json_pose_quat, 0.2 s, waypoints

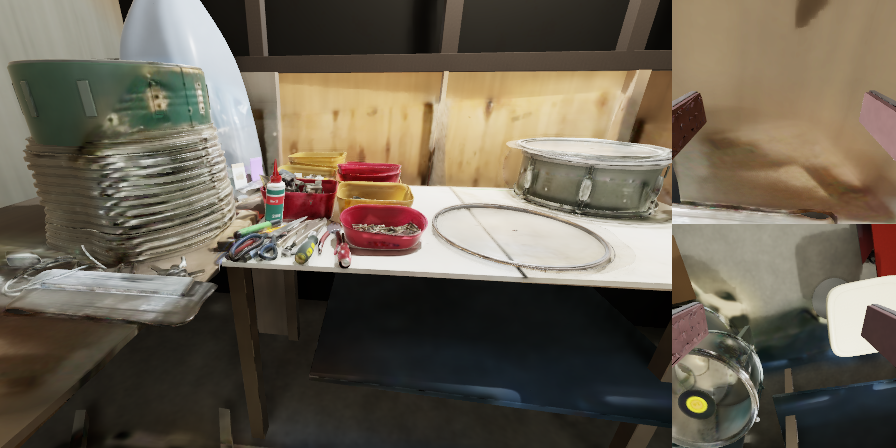R 115 -724 174, -7 3 -100, 32 95 1, 94. L 312 479 94, -1 -2 -100, 1 100 -2, 94. Base. Head 0 23. Camera 98 -2 339, 93 0 -38, 0 -100 0
{"right": {"position": [0.115, -0.724, 0.174], "rotation": [0.037, -0.161, -0.986, -0.009], "gripper": 0.094}, "left": {"position": [0.312, 0.479, 0.094], "rotation": [0.004, -0.005, -1.000, 0.010], "gripper": 0.094}, "base": [0.000, 0.000, 0.000], "head": [0.000, 0.395]}

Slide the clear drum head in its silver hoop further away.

{"right": {"position": [0.115, -0.724, 0.175], "rotation": [0.034, -0.159, -0.987, -0.011]}, "left": {"position": [0.312, 0.478, 0.094], "rotation": [0.004, -0.004, -1.000, 0.009]}, "base": [0.009, 0.001, 0.019]}
